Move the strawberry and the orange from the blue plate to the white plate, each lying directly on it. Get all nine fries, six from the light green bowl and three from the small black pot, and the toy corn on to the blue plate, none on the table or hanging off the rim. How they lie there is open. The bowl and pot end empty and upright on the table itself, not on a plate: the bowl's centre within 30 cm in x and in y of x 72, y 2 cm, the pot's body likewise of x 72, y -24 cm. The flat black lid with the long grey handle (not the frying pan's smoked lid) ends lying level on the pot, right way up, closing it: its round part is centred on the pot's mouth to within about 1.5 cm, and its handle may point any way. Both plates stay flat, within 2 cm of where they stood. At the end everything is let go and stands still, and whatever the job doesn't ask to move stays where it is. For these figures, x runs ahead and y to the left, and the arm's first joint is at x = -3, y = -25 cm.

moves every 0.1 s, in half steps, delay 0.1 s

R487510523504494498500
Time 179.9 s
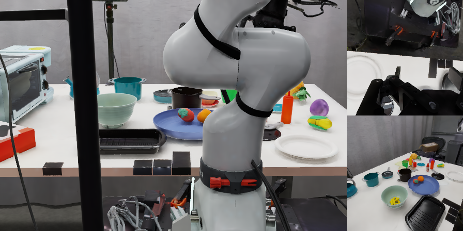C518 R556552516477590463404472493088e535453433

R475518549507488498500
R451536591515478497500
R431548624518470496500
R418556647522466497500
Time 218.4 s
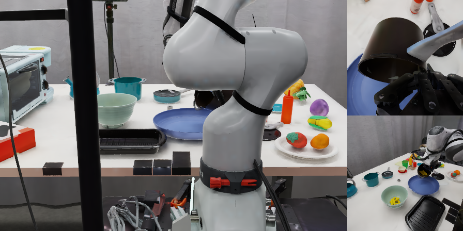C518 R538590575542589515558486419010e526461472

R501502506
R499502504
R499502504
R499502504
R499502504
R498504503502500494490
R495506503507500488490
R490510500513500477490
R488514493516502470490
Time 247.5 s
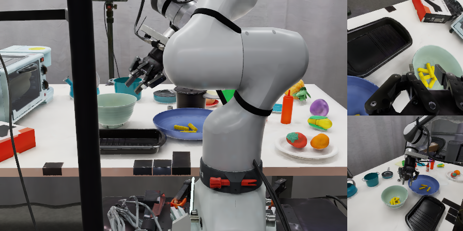C518 R467585581433566465433468567044e523482500

R502498491
hold
hold
hold
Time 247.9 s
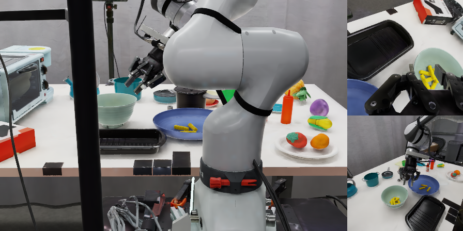C518 R467584579433565464433468567044e523481499

hold
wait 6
R493528499
R485552496
R477582494
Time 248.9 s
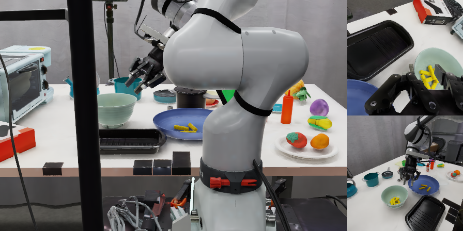C518 R467584579433565464433469568044e523481499

R471604495
R471600498
R474586500506498502500
R481560505508500503500
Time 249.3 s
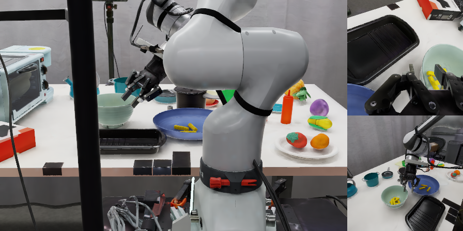C518 R464596576434565463433472568044e522485502

R485540509508500503500
R491522511509500502500
R494514511509500502500
R494512511509500502500
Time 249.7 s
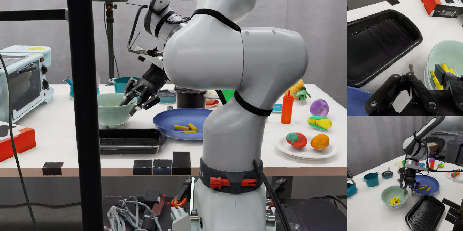C518 R462601575434565463433471568044e521487504

R494512511507500501500
R494510508506500502500
R494510508506500502500
R495510506
